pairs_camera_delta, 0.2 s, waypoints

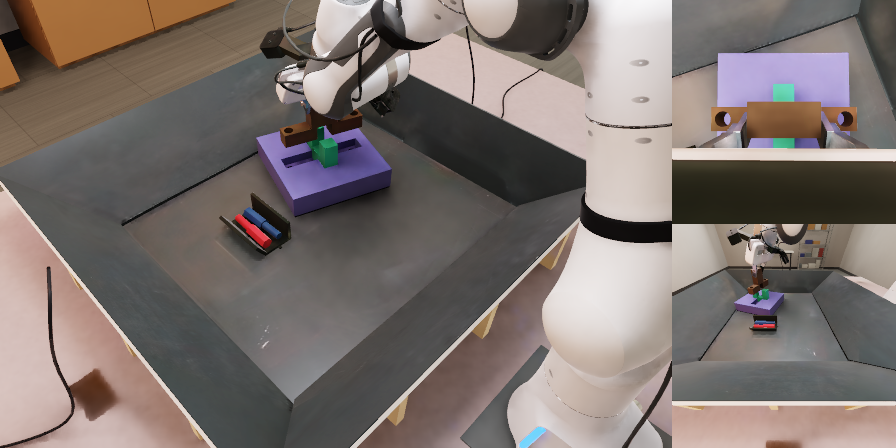R -28 -245 1097, -17 36 92, 91 -30 29, 60. Camera 803, 0 -70 -72

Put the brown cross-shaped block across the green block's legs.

position x=-1 y=+5 z=+6 rotation rx=+0.2 ry=+0.2 rz=+0.0 grip=-41
